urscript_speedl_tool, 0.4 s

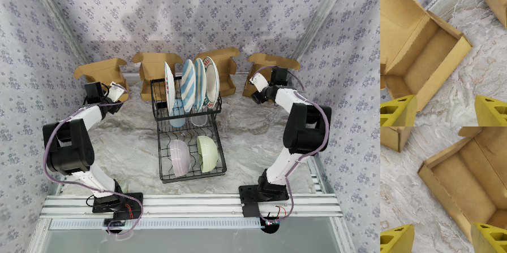R 344 740 627, -4 75 66, 77 -40 50, 49. L -382 736 584, -5 65 76, 78 50 -38, 49. Camera 852, -1 86 50, 100 1 0

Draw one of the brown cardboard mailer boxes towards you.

speedl(in_tool([0.028, 0.124, 0.015, 0.38, -0.62, -1.13]), a=5) # right
rq_move(123) # right
speedl(in_tool([0.018, -0.099, 0.038, -0.24, -0.51, 1.22]), a=5) # left
rq_move(123) # left
